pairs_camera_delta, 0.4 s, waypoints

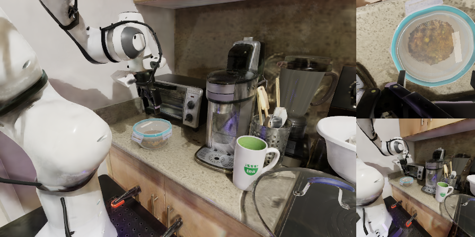R -106 -33 764, 14 86 48, -58 -32 75, 87. Camera 432, 0 -92 -40

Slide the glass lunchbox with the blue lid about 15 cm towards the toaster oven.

position x=-7 y=+30 z=+12 rotation rx=+1.7 ry=+3.2 rz=-1.4 grip=+1
